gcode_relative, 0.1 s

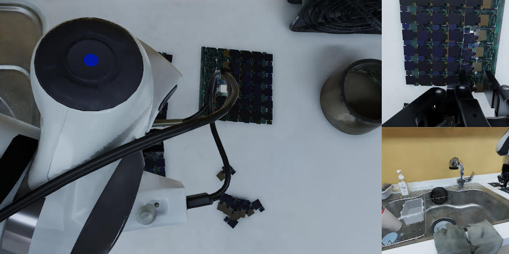R 571 -185 31, 0 0 -100, -7 100 0, 22. Camera 453 -208 699, 23 -13 -97, -3 -99 12

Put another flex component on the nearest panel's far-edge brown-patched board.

G91 G1 X0.4 Y1.1 Z-3.7 A0.0 B0.0 C0.0 S1.4
